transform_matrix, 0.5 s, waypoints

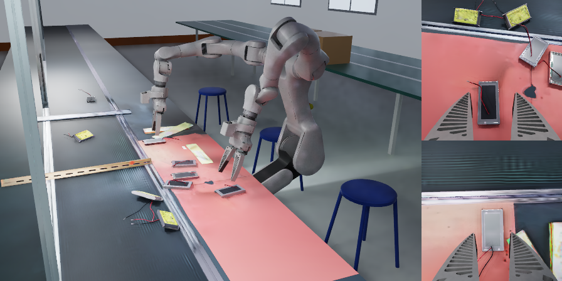R 490 -475 70, 14 0 -99, -1 -100 0, 71. L 352 192 85, 38 5 -92, 15 -99 0, 87. Camera 965 1688 815, -32 -88 -34, -94 34 0
right matrix: 0.990 -0.007 0.142 0.490 -0.007 -1.000 -0.001 -0.475 0.142 0.000 -0.990 0.070; gripper: 0.071
left matrix: 0.911 0.149 0.384 0.352 0.139 -0.989 0.054 0.192 0.387 0.004 -0.922 0.085; gripper: 0.087

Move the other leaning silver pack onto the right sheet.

right matrix: 0.990 -0.007 0.144 0.491 -0.007 -1.000 0.000 -0.475 0.144 -0.001 -0.990 0.070; gripper: 0.072
left matrix: 0.906 0.168 0.389 0.349 0.156 -0.986 0.061 0.200 0.393 0.005 -0.919 0.074; gripper: 0.088
